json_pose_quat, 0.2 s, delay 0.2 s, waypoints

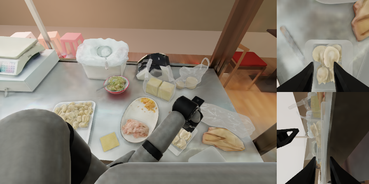R 225 -285 6, 91 41 0, -1 0 -100, 21. L 413 -159 124, 32 -32 -89, -71 -71 0, 30. Base. Camera 65 61 681, 71 0 -71, 0 -100 0
{"right": {"position": [0.225, -0.285, 0.006], "rotation": [0.594, -0.595, 0.385, -0.381], "gripper": 0.021}, "left": {"position": [0.413, -0.159, 0.124], "rotation": [0.089, 0.898, -0.372, 0.217], "gripper": 0.030}, "base": [0.000, 0.000, 0.000]}

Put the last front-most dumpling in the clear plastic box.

{"right": {"rotation": [0.594, -0.593, 0.388, -0.382], "gripper": 0.022}, "left": {"position": [0.420, -0.109, 0.123], "rotation": [0.080, 0.907, -0.336, 0.241], "gripper": 0.031}}
